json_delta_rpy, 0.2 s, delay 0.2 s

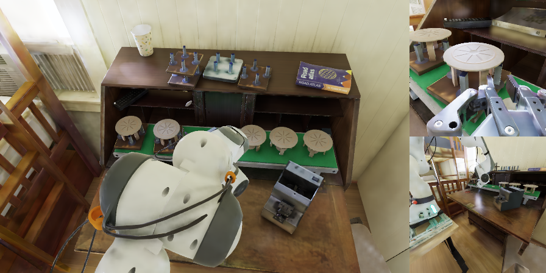R 650 -128 142, 83 51 -23, 53 -85 -1, 25. Camera -18 -202 947, 64 -1 -77, -6 -100 -4

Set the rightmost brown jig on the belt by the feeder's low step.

{"arm": {"position": {"x": 5.1, "y": 4.1, "z": -1.0}, "grip": 0.30}}
